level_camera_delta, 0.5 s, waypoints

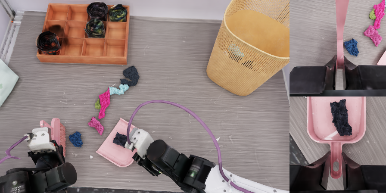R 12 800 142, -59 70 39, 54 -2 84, 25. L -265 792 170, -9 51 85, 99 -6 14, 10. Camera 863, 1 92 40, 100 -2 0

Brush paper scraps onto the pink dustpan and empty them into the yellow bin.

R495508498502495506518 L537504511505496502490
